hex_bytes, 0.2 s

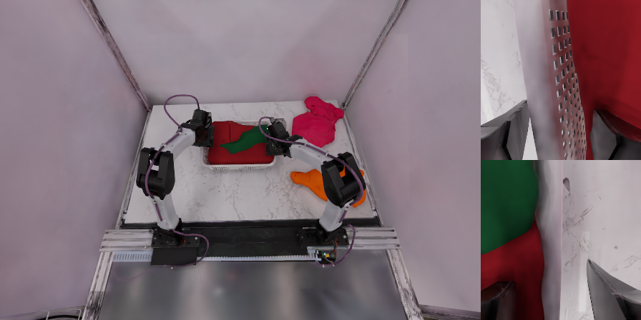R 142 890 556, -3 79 61, 100 0 5, 49. L -198 890 597, 1 86 51, 100 4 -9, 49. Camera 972, -2 87 49, 100 3 0

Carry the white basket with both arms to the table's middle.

7FD8028058007F98046CA80D8028018008008006BE
